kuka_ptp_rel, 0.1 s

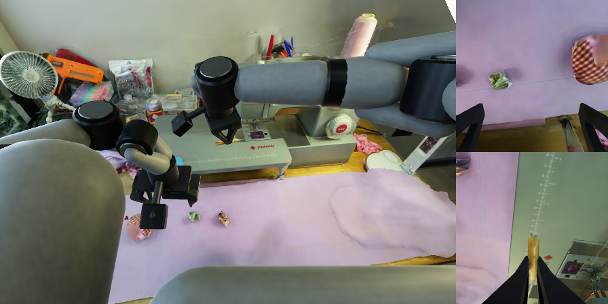R joints -70 9 -74 -97 -33 63 -98, 474 60 169, 5 -18 -98, 96 28 0, 7. L joints -15 79 -21 -140 -31 -48 -83, 344 190 94, -1 3 -100, 1 100 3, 89. Torso joints 560. Base. Camera 65 60 545, 70 0 -72, 0 -100 0

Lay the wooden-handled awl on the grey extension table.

R: GRIP(0.0)
SET_base({forward 0.5, left 0.5, turn_left 0.00})
